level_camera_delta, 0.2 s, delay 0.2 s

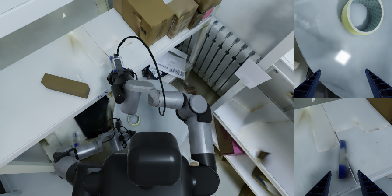R -156 849 453, -34 56 76, 93 10 34, 50. L -142 1351 208, 17 94 30, 92 -26 28, 84. Camera 1430, -1 94 34, 100 1 0

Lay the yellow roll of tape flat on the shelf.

R500500500500500500499 L521486551538534509501
